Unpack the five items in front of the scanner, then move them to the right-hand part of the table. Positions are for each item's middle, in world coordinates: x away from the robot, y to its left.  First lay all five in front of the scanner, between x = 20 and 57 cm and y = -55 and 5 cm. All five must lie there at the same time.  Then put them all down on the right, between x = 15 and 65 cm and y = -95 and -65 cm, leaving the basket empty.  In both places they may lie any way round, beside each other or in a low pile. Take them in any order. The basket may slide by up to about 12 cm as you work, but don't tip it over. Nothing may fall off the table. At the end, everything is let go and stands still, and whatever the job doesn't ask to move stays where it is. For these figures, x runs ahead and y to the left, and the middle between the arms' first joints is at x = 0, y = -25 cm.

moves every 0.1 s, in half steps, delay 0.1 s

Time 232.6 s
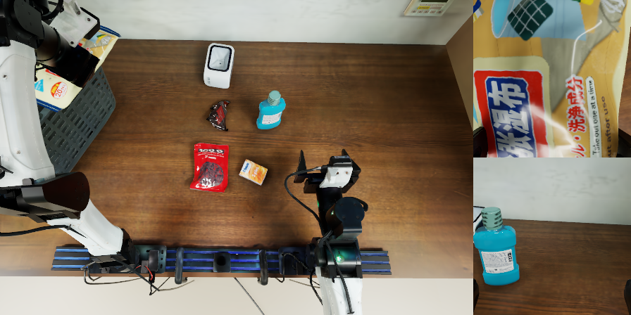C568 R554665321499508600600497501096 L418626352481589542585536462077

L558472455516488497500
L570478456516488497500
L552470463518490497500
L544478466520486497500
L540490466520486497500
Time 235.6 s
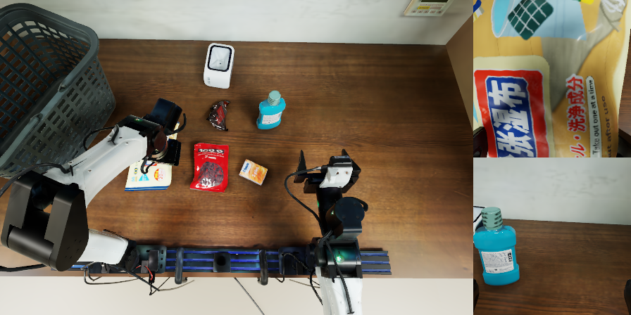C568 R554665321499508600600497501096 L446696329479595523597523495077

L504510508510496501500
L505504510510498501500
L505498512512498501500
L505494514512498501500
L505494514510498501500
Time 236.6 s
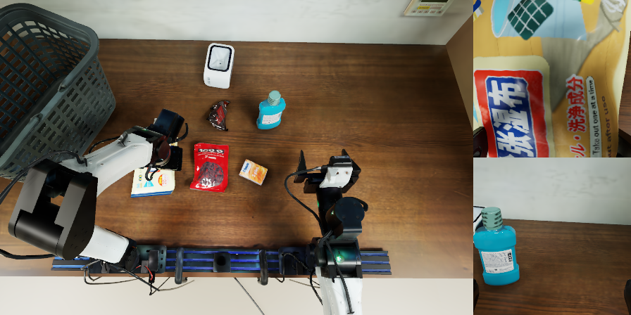C568 R554665321499508600600497501096 L446704328478595523597522500077

L507486510508502502500
L507486510508502502500
L507486510508502502500
L505486510506502502500
L505486510506500502500
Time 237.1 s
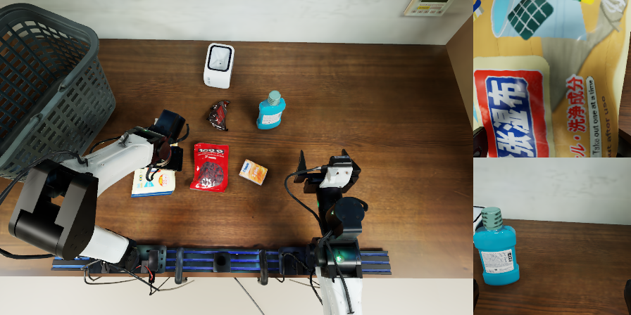C568 R554665321499508600600497501096 L446704328478595524597523499077

L501486510506500502500
L501486510506500502500
L499486510
L501486510
L503488510
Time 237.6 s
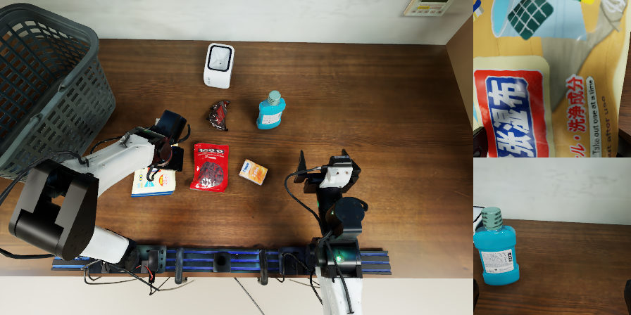C568 R554665321499508600600497501096 L446704328477594525597524499077

L503488510
L502490508
L502492508
L502494508
L502496504
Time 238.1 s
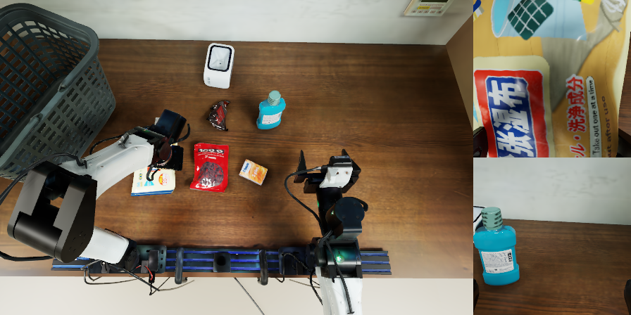C568 R554665321499508600600497501096 L446703329477594526597524500077

hold
hold
hold
L500500500500500498520
L500500500500500498520
L500500500500500500511
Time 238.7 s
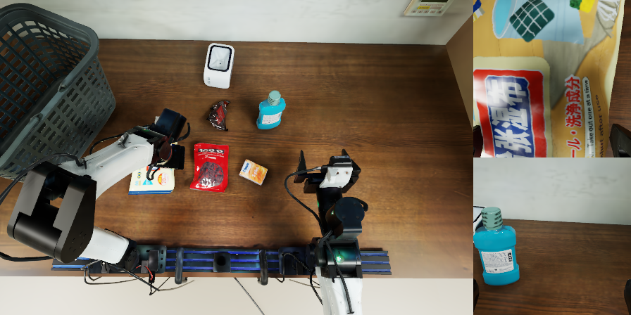C568 R554665321499508600600497501096 L447702330477594527597523500090

L500506496
L500510494
L500510492
L500510492
L500510492
L500510492
L500510492
L500510492
L500510494
L500510494
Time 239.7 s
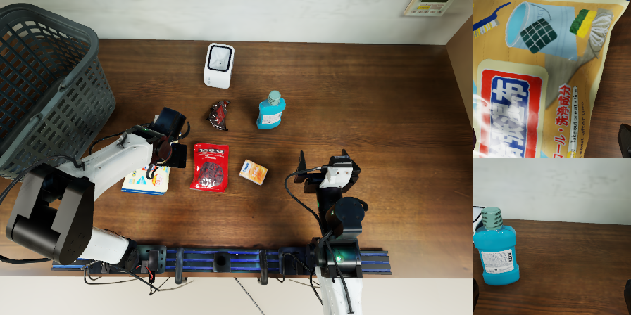C568 R554665321499508600600497501096 L447701331477593528597523500095

L500508494
L500504494
L500504494
L500504496
hold
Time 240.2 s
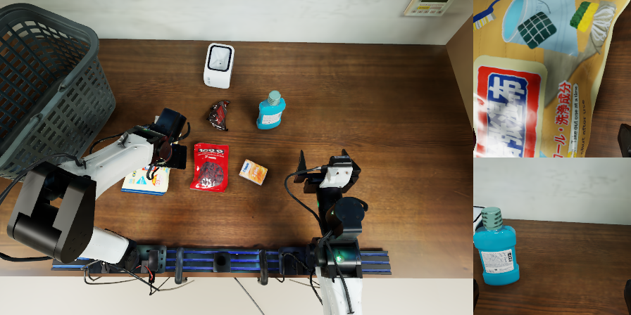C568 R554665321499508600600497501096 L447702330477594527597524500095

hold
hold
hold
R494496504492498500470 L502474502502500498500
R488492509482496499470 L502448502
R483488517470494500486 L502418504511500489500
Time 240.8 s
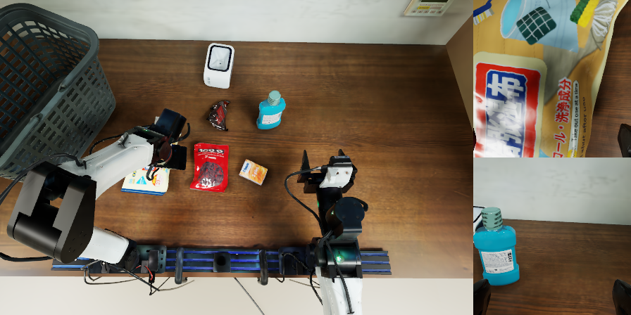C568 R554663321499507600600497501073 L446702328477594524597524499095

R479502527456492498500 L507390522525500481500
R482534537444494497500 L507386526531498476500
R478546545442494495500 L489394513529498480500
R475542551442494495500 L472402499525496485500
R477542555444496495500 L466406494523496487500
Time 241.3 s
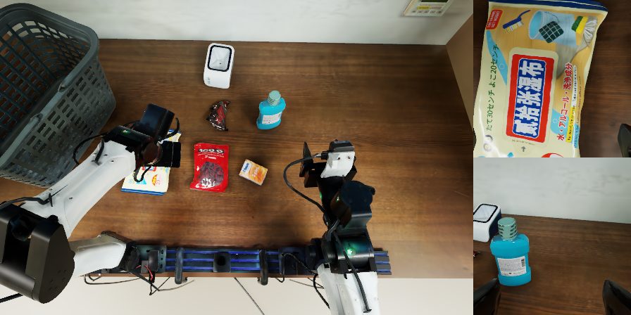C568 R550655323493520598600497507066 L446687327485593533599515501095

R475546561444496495500 L461412488525496489500
R471548566444496495500 L457416482526498491500
R469552566444496495500 L455420478526498491500
R468554570444496495500 L454426468524498493500
R464558576444496495500 L456430462522498495500
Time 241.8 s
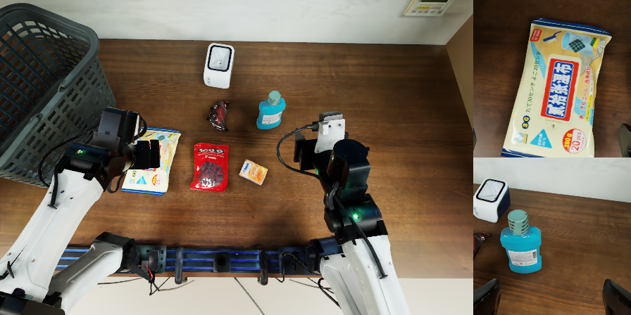C568 R545652331489542590599497513066 L437672322490588547599508507095

R462560578446498495500 L460434460522498497500
R458566580446498495500 L462434458526498497500
R458570580448498495500 L464432456526496497500
R458572580450498495500 L470436458526498499500
R467576564458498494500 L483450473520500499500
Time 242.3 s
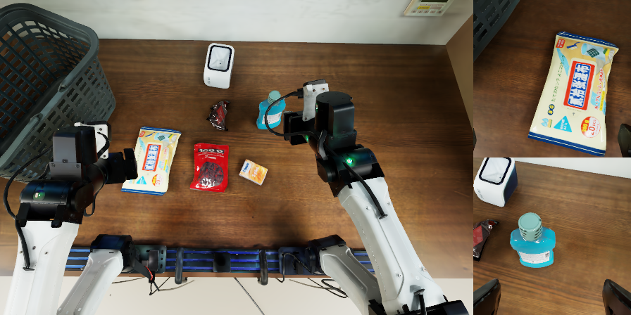C568 R538652342487562578598499517066 L428661313489580558599504514095

R469578560460498494500 L489452477518500501500
R469584554460498494500 L491452474518500501500
R467588556460498494500 L489450477520498501500
R469592550460498494500 L489448481520498501500
R470590546462498494500 L493452482516500501500
